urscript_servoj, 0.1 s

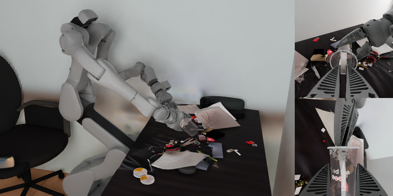R joints 5 -41 -116 -62 -1 44 0, 582 0 93, 24 82 -51, 50 35 79, 78. L joints 84 5 11 -133 19 60 -35, 522 44 106, 69 -45 -57, -54 -84 0, 17. Camera 967 -1665 860, -32 88 -34, 94 34 0
servoj([0.0948, -0.7162, -2.0326, -1.0769, -0.0151, 0.7615, -0.0020]) # right
rq_move(89) # right
servoj([1.4630, 0.0878, 0.1984, -2.3248, 0.3367, 1.0413, -0.6134]) # left
rq_move(219) # left

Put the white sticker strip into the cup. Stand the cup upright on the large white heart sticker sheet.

rq_move(91) # right
servoj([1.4465, 0.0703, 0.2060, -2.2984, 0.3495, 1.0311, -0.6171]) # left
rq_move(222) # left
